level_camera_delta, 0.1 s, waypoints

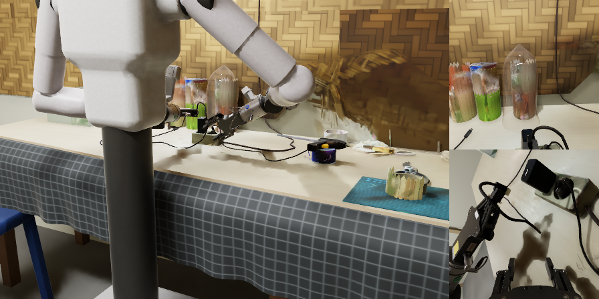R -42 331 1466, -78 50 38, 60 76 23, 47. L -107 281 1565, 43 15 89, 90 0 -43, 6. Camera 408, 0 26 97, 100 0 0

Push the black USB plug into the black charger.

R501500500501500500501 L506500511500501500494
